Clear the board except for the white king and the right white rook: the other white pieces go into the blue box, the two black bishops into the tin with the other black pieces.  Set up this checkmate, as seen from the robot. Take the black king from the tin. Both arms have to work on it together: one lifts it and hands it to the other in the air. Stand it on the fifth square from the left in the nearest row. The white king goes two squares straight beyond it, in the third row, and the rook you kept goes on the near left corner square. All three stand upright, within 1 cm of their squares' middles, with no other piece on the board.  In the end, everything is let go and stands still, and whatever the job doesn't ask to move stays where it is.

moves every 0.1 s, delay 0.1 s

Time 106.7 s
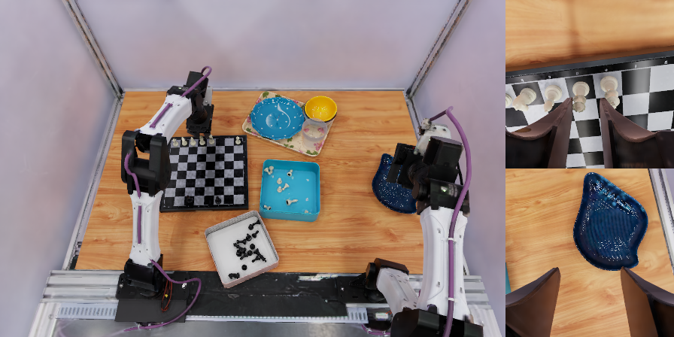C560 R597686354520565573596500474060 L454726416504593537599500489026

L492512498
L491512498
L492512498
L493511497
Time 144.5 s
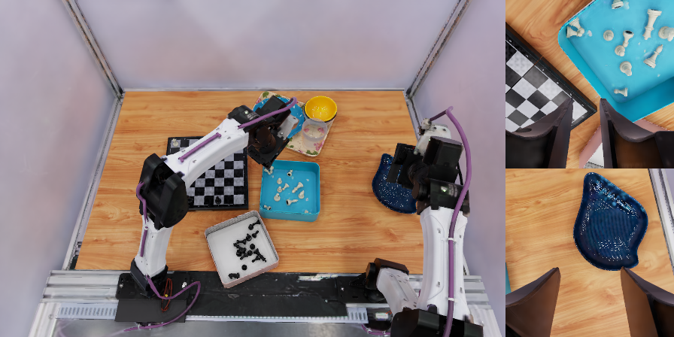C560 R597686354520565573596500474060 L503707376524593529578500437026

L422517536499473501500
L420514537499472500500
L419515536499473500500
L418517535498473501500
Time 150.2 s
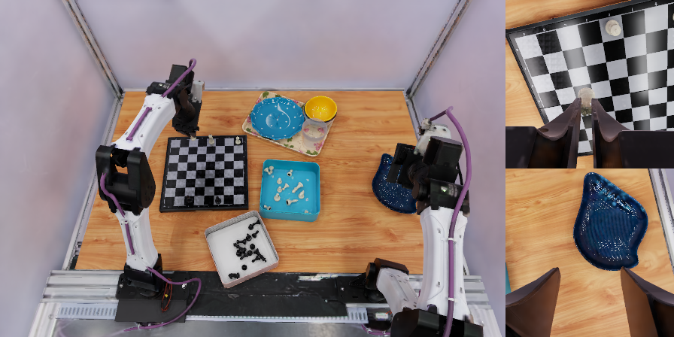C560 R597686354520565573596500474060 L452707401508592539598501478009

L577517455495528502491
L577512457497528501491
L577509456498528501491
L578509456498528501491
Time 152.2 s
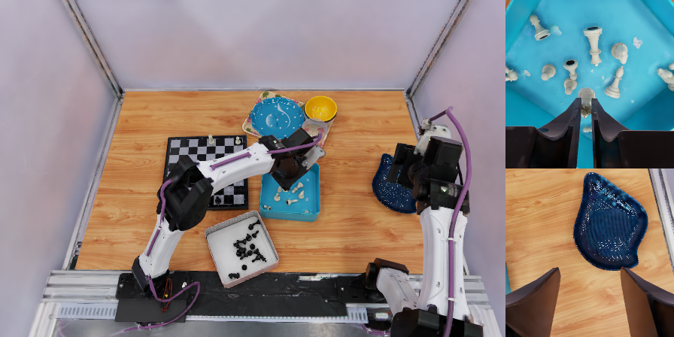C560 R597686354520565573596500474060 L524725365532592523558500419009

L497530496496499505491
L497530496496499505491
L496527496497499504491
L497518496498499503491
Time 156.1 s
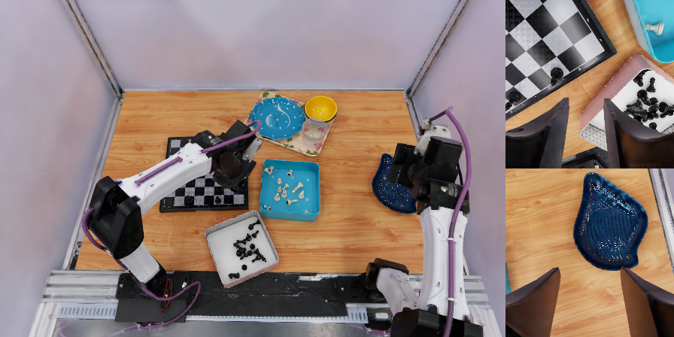C560 R597686354520565573596500474060 L480710356516595527585500448033

L466540505499495501500
L483549509
L497548512
L502546511
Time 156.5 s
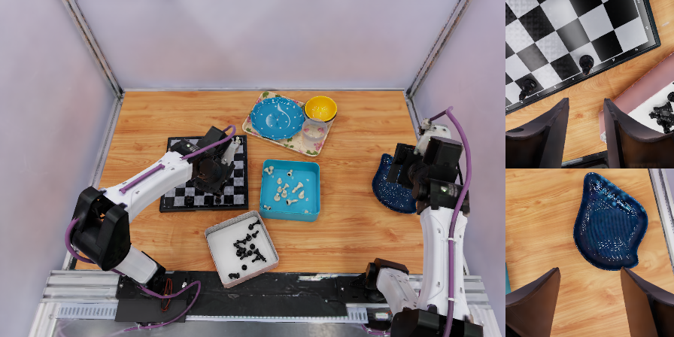C560 R597686354520565573596500474060 L469718357514595529590501456033

L502539509
L500533506
L498526503497501501500
L496522500497501501500
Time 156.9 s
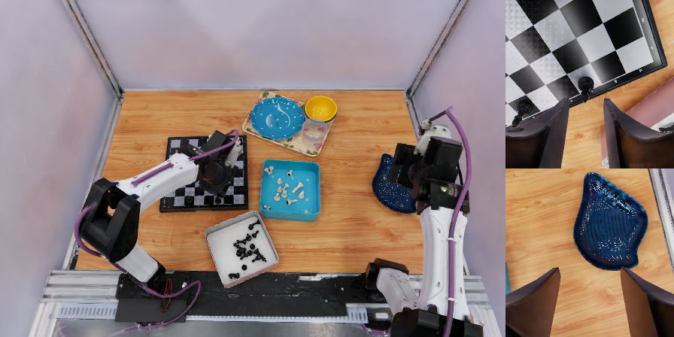C560 R597686354520565573596500474060 L471723360515594530589501455033

L495521497496501502500
L494521495495501502500
L493521495495501502500
L493521494494501502500
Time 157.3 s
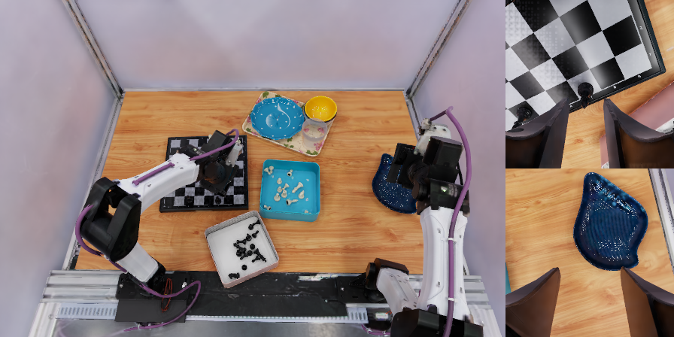C560 R597686354520565573596500474060 L471724361515594532589501455033

L493519494495501502500
L496511496496501501500
L500503499
L502499501
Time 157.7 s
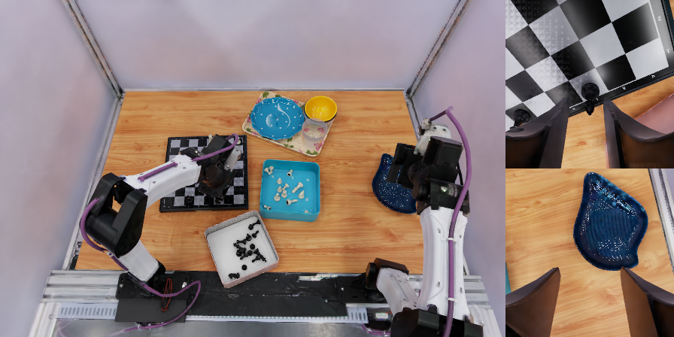C560 R597686354520565573596500474060 L469729359513595527589501455033

L502498501
L501498501
hold
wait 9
L500499501501499500466
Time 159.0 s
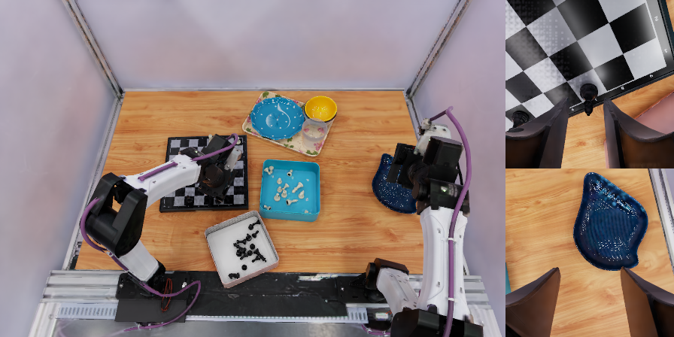C560 R597686354520565573596500474060 L469729359514595527589500454033

L500500500500499500466
L500500500500499501478
L500500500500500500492
L500500500500500500492
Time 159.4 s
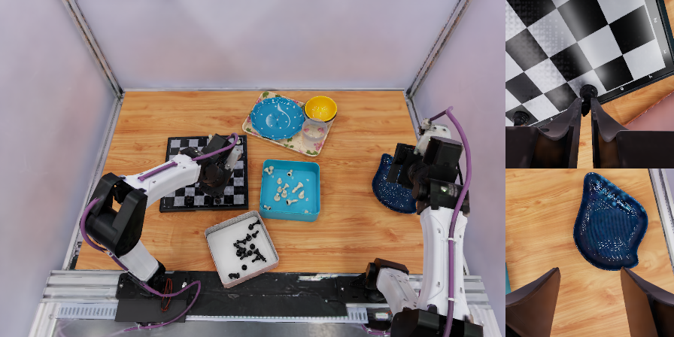C560 R597686354520565573596500474060 L469729359514595527589500454009

L500501499500500500492
L499491497
L498482496
L500466487500507500492
L503452479501513499492
L510453463501522499492
L517461449501530499492
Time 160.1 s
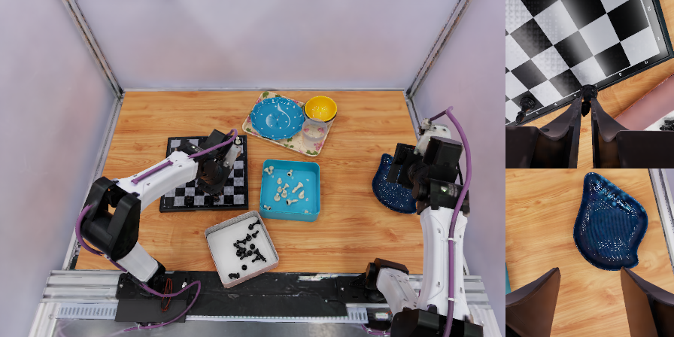C560 R597686354520565573596500474060 L469721357514595527587501451009

L523480438499534501492
L523494435498535502492
L518511439497528502492
L513524444497522503492
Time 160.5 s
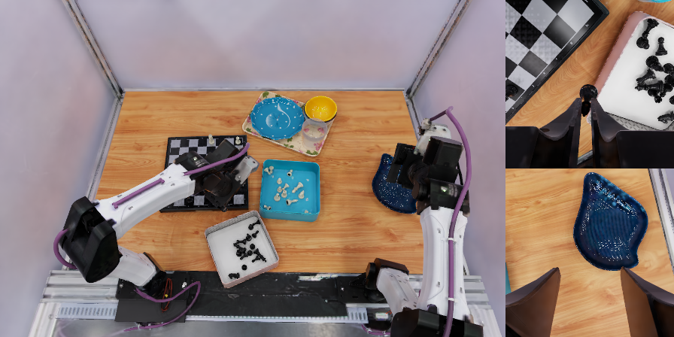C560 R597686354520565573596500474060 L478712342524594523568501427009

L506536460498513502492
L506542477500507500492
L505538491502502498492
L507531498502500497492
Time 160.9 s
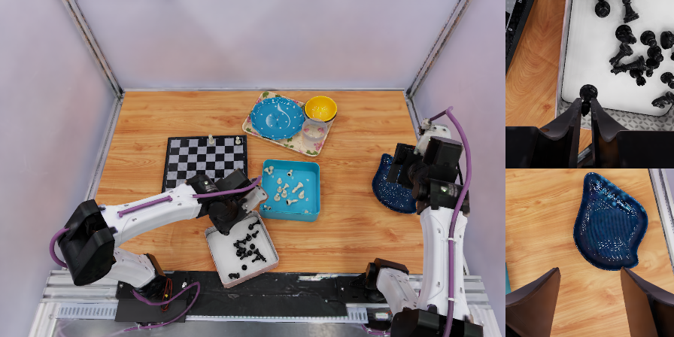C560 R597686354520565573596500474060 L479722330522596515556500417009

L508523500502500496492
L507520500502500497492
L504515498
L503511498
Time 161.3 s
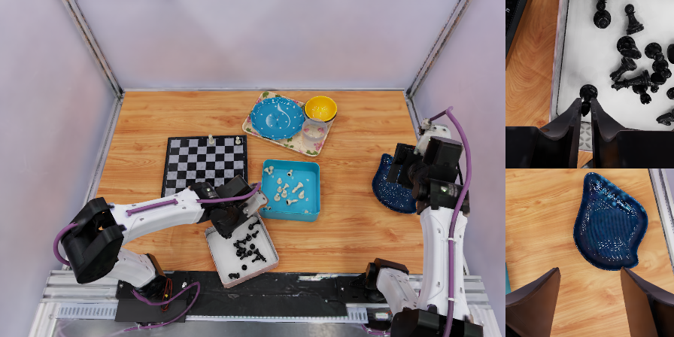C560 R597686354520565573596500474060 L480728330524596517556500417009

L501508497
L500507496
L499508495
L498508494
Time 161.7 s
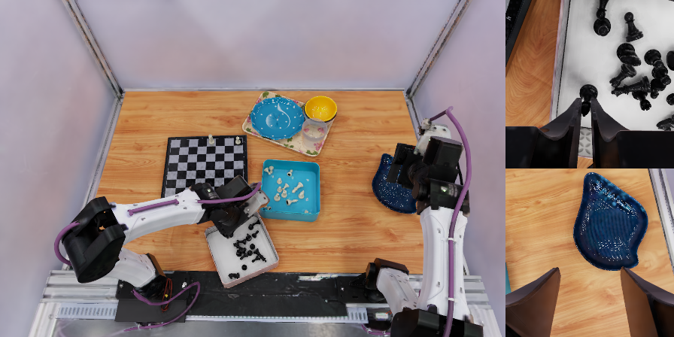C560 R597686354520565573596500474060 L481729331526595518556500417009

L498507495
L499504497
hold
hold
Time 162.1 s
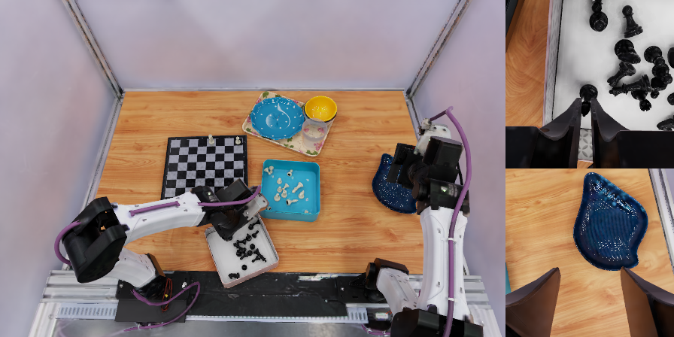C560 R597686354520565573596500474060 L480730329525595517556500417009

hold
hold
hold
L499500500500500501518
L499499500500500501518
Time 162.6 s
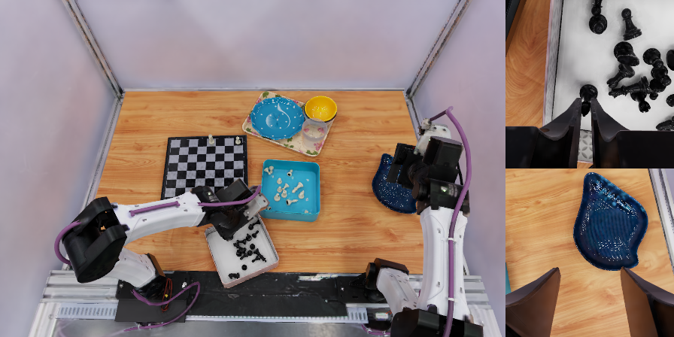C560 R597686354520565573596500474060 L481730329526595517556500417009

L498490499500500501516
L498481499
L495464501500495500500
L495446504501490499500
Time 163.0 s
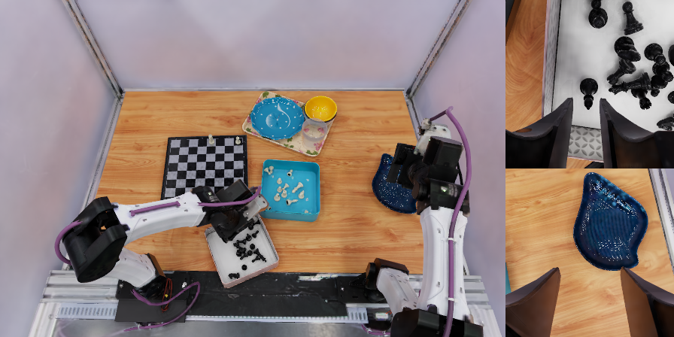C560 R597686354520565573596500474060 L480730329523596516556500417025

L484443515502481497500
L469450522502473498500
L454469526500468501500
L449481528498465503500
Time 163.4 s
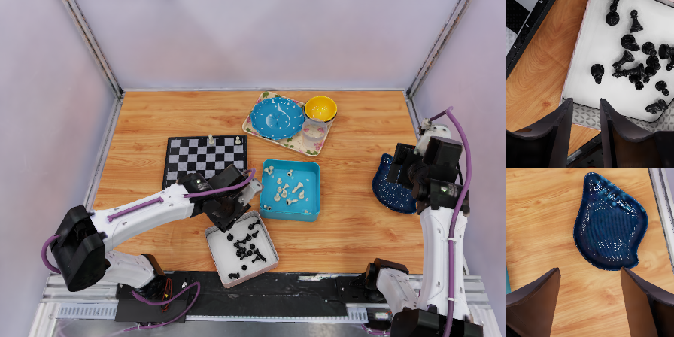C560 R597686354520565573596500474060 L477717333524595522569499427025

L452487528499466502500
L455488531500467500500
L455490534502468499500
L455491536503469499500
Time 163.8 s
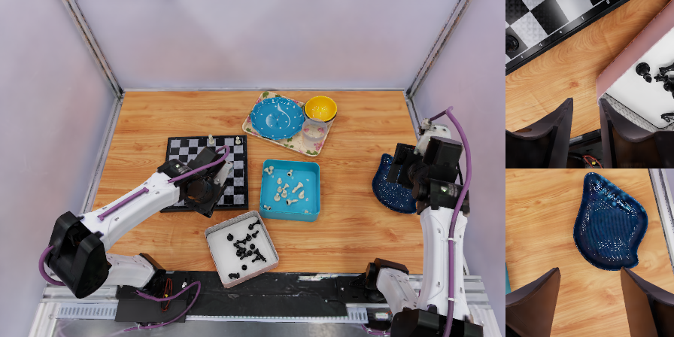C560 R597686354520565573596500474060 L462716342512596525589500455025

L458497537503476499500
L461502539503484499500
L474516537503492499500
L486526534504498499500
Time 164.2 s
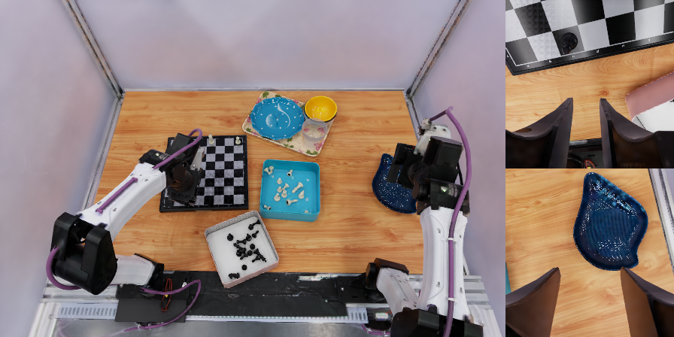C560 R597686354520565573596500474060 L446719352503596527599501484025

L498527527504503498500
L501527520504504498500
L502519516504503498500
L501512514504502498500
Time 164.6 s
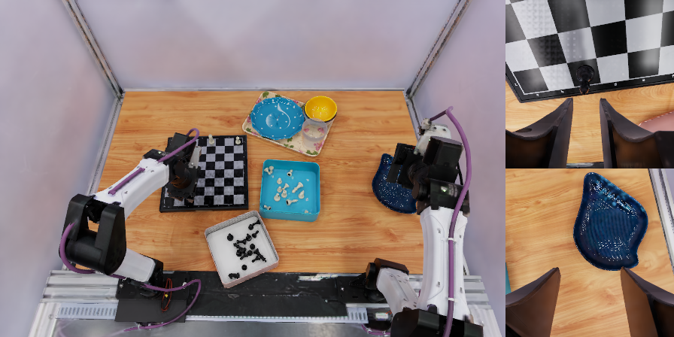C560 R597686354520565573596500474060 L446727356503596527599502483025

L501505511503502498500
L500502508502502498500
L499500505501502498500
L498500503
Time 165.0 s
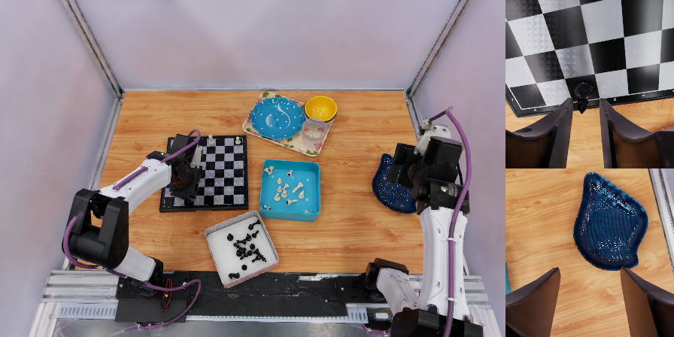C560 R597686354520565573596500474060 L447729359503595530599502483025

L498500502
L498500502
L498500501
hold
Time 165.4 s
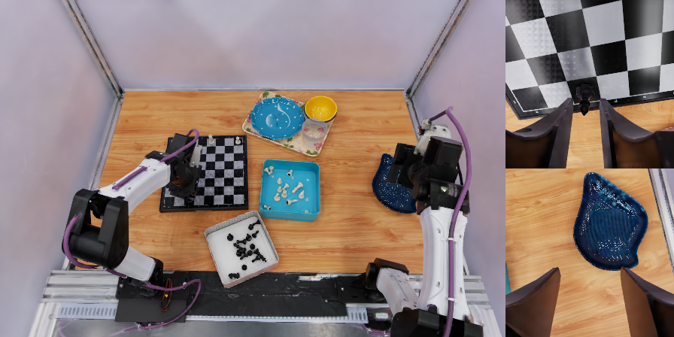C560 R597686354520565573596500474060 L446729359504595530598501482025

hold
hold
hold
hold
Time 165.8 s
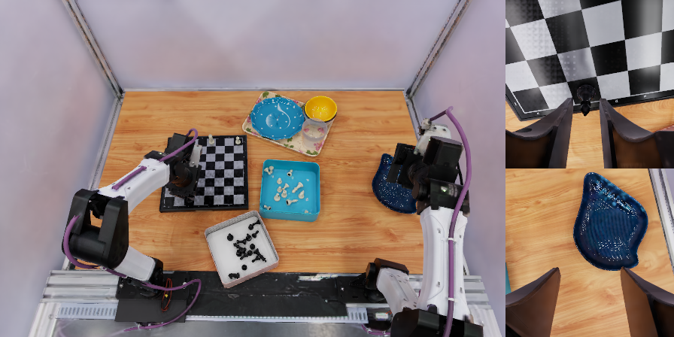C560 R597686354520565573596500474060 L446729360505595530598500481025

L500500500500500500474
L500500500500500500474
L500500500501500500484
L500500500501500500492
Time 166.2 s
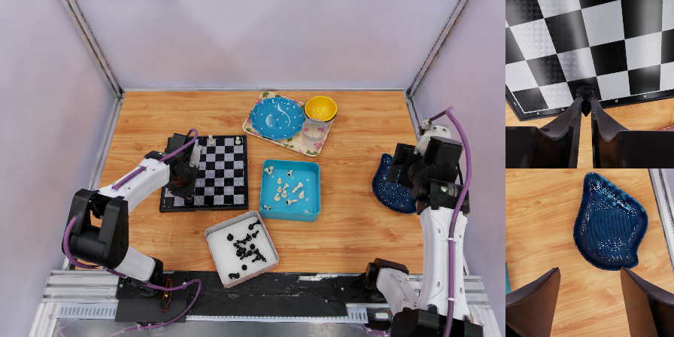C560 R597686354520565573596500474060 L446729359505595530598500481008

L500500500500500500492
L500500500500500500492
L500491499
L499482497
L503468490500506500492
L507454483501512500492
L519451476502520499492
L529456468502527499492
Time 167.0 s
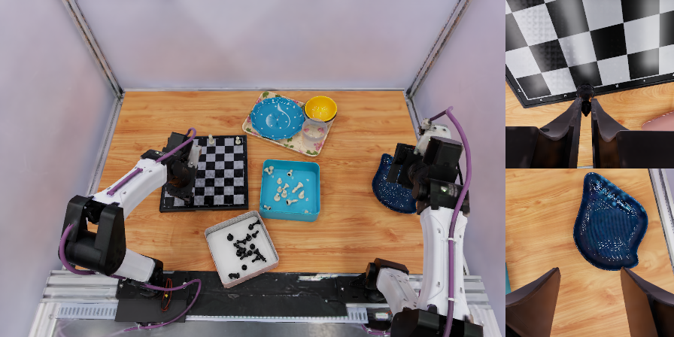C560 R597686354520565573596500474060 L446724357506595529597501477008

L535471459499532500492
L534481457497533501492
L533487458498532501492
L533490458499532501492
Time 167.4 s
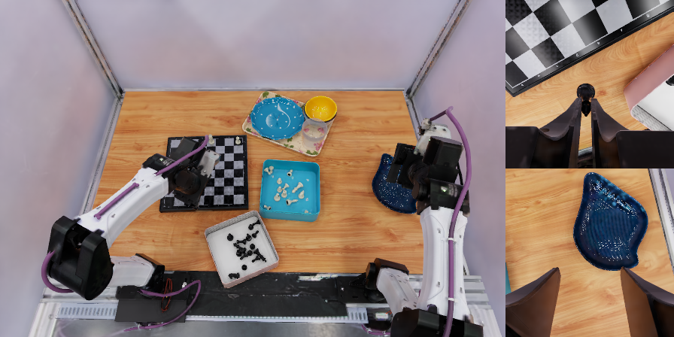C560 R597686354520565573596500474060 L456716347515595527586501449008

L535495457499531500492
L534501456498529501492
L529512458498521501492
L526519463498514501492
